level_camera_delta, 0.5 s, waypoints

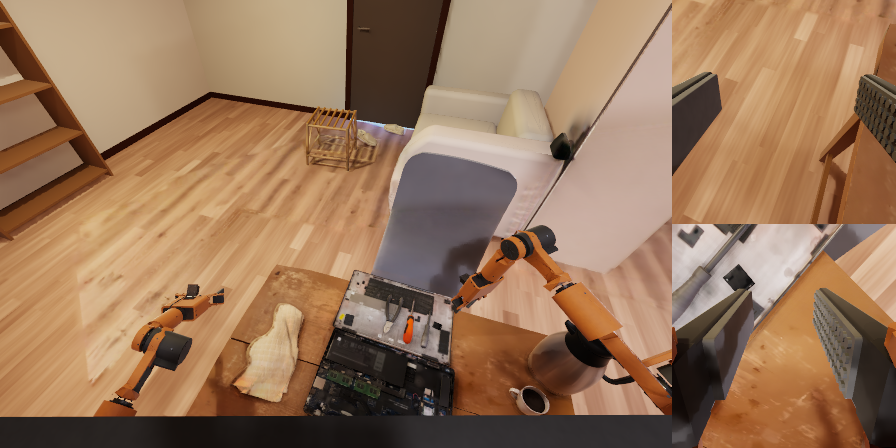R 379 799 452, 1 99 14, 93 -6 37, 34. L -401 797 504, -2 66 75, 100 1 1, 73. Base. Camera 928, 0 70 71, 100 0 0

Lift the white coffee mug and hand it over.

R587528340488440495502 L501500500 B500500500
